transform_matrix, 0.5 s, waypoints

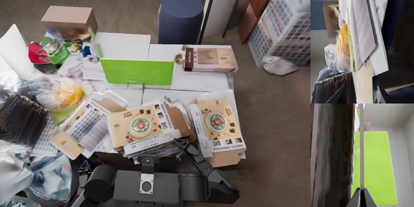R 364 -165 132, 58 81 -2, 0 2 100, 4. L 185 463 52, 94 24 -24, -23 -6 -97, 33. Camera -101 -35 1410, 51 2 -86, 5 -100 1
right matrix: -0.812 0.004 0.583 0.364 0.583 0.022 0.812 -0.165 -0.009 1.000 -0.020 0.132; gripper: 0.004
left matrix: 0.249 -0.229 0.941 0.185 -0.969 -0.062 0.241 0.463 0.004 -0.971 -0.237 0.052; gripper: 0.033

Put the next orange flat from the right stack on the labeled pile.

right matrix: -0.808 0.198 0.554 0.363 0.588 0.266 0.764 -0.163 0.004 0.943 -0.332 0.125; gripper: 0.044
left matrix: 0.249 -0.229 0.941 0.185 -0.969 -0.063 0.240 0.463 0.004 -0.971 -0.238 0.052; gripper: 0.034
